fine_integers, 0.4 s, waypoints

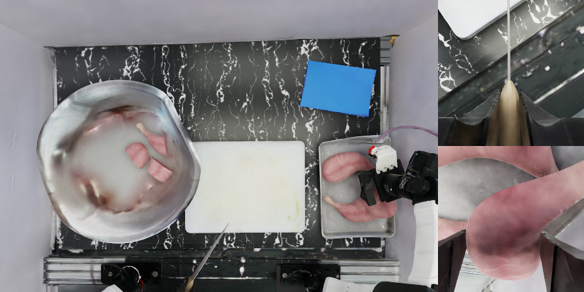R 301 -492 53, -2 2 -100, 34 -94 -2, 79. L 26 92 104, 65 -41 -64, -54 -84 -1, 20. Camera 455 0 852, -2 1 -100, 0 -100 -1
30057,-49211,5320,-30733,-5379,205,7946,2638,9208,10435,25415,-7523,11920,1999

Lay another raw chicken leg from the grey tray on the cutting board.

30022,-44591,11340,-30498,-7277,196,3911,2645,9212,10437,25427,-7524,11933,0
